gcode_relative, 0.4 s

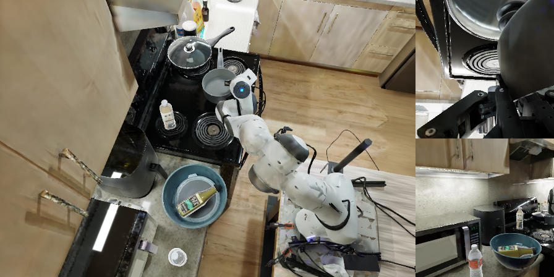R 456 -614 138, 9 -68 -72, 99 14 0, 10. Camera 425 314 1290, 9 -44 -89, -98 -19 -1

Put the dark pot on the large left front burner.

G91 G1 X6.3 Y102.5 Z-23.9 A-0.4 B-0.2 C7.5 S0.0
